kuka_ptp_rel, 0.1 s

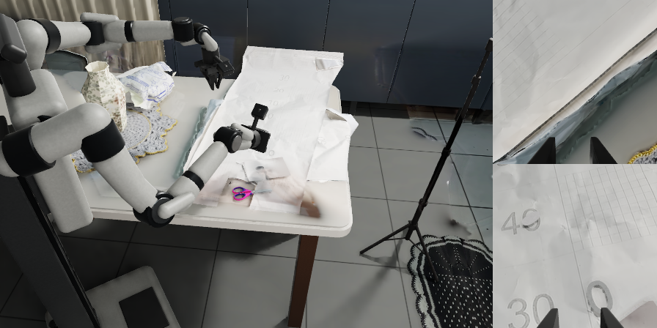R joints -15 15 -21 -101 16 46 -11, 606 -34 113, 69 47 -55, 55 -84 -2, 19. L joints -56 40 -43 -92 -16 38 -89, 541 173 217, 0 -14 -99, -100 -7 1, 17. Camera 23 -939 985, 37 64 -68, 87 -50 0

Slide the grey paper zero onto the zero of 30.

R: PTP_REL {A1 -0.19, A2 -0.06, A3 -0.47, A4 0.07, A5 0.02, A6 0.15, A7 0.26}
R: GRIP(19.9)
L: GRIP(17.8)
